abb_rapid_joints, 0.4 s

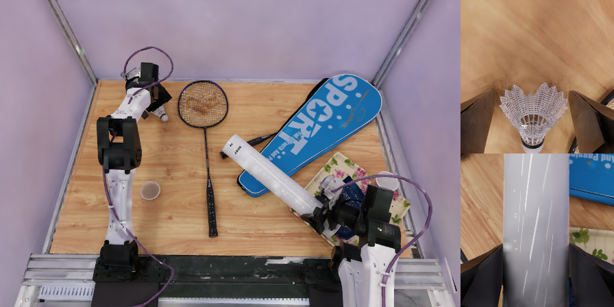R joints -15 27 25 -53 -57 -50, 154 -218 132, 54 71 -45, 80 -60 -1, 64. L joints -3 144 121 -34 -16 -41, 599 310 28, 54 27 -80, 64 -75 18, 78. Camera -162 14 982, 50 0 -86, 1 -100 1
T_ROB_R: MoveAbsJ [-15.5,27.2,24.9,-53.2,-57.0,-50.2], vmax, fine, tool0;
T_ROB_R: g_MoveTo 64.0;
T_ROB_L: MoveAbsJ [-2.6,143.7,121.4,-33.8,-16.2,-41.0], vmax, fine, tool0;
T_ROB_L: g_MoveTo 78.0;

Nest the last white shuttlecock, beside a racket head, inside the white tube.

T_ROB_R: g_MoveTo 43.2;
T_ROB_L: MoveAbsJ [-2.7,143.0,120.8,-33.7,-16.3,-41.3], vmax, fine, tool0;
T_ROB_L: g_MoveTo 43.3;
